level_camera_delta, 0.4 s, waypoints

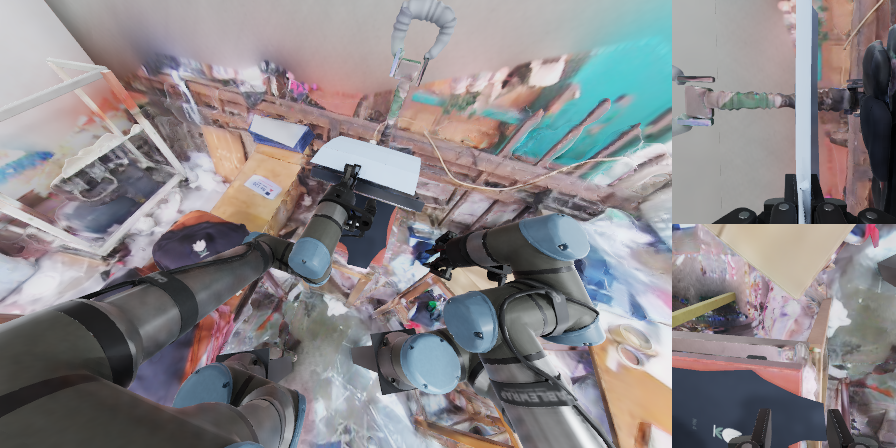R 322 523 236, -13 96 27, -35 21 -91, 40. L 81 351 423, 38 5 92, -2 100 -5, 9. Camera 747, 6 83 56, 100 -7 0

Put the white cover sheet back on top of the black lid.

R500500500500500500501 L503576503505500498491
